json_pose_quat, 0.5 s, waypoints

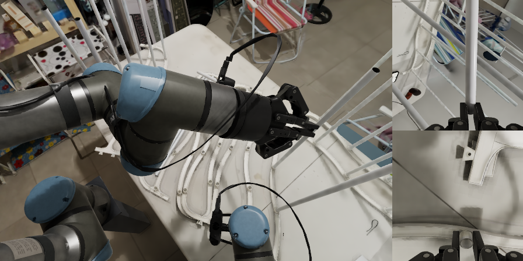R 353 -80 29, 10 -10 -99, 74 67 0, 18. L 500 13 431, 74 -53 -41, 62 33 71, 11. Camera 235 -2 774, 28 36 -89, 78 -63 -1
{"right": {"position": [0.353, -0.080, 0.029], "rotation": [0.065, 0.402, 0.913, -0.028], "gripper": 0.018}, "left": {"position": [0.500, 0.013, 0.431], "rotation": [0.540, 0.575, 0.611, 0.072], "gripper": 0.011}}

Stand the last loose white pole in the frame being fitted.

{"right": {"position": [0.353, -0.080, 0.028], "gripper": 0.000}, "left": {"position": [0.549, 0.063, 0.557], "rotation": [0.695, 0.286, 0.658, 0.046], "gripper": 0.000}}
